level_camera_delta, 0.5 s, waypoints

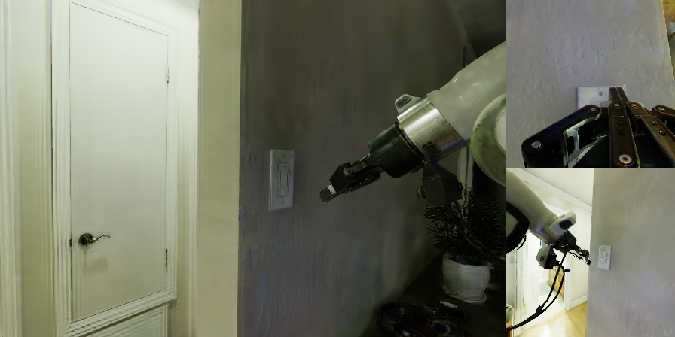R 136 69 511, -60 58 55, -69 -3 -72, 0. Camera 605, 0 5 100, 100 -2 0

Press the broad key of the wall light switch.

R476485518509500506501
